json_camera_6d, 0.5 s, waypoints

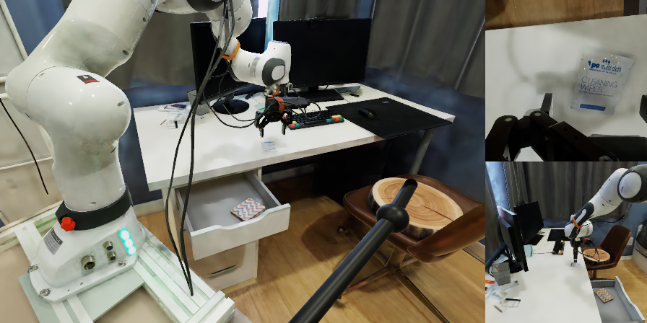R 119 -103 1088, -1 86 52, -96 14 -24, 88. Camera 523, 0 -86 -52
{"arm": {"position": [0.119, -0.103, 1.088], "rotation": [0.276, 0.497, -0.823, -0.961, 0.136, -0.240], "gripper": 0.088}}

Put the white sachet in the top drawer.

{"arm": {"position": [0.112, -0.063, 1.107], "rotation": [0.107, 0.514, -0.851, -0.994, 0.051, -0.094], "gripper": 0.078}}
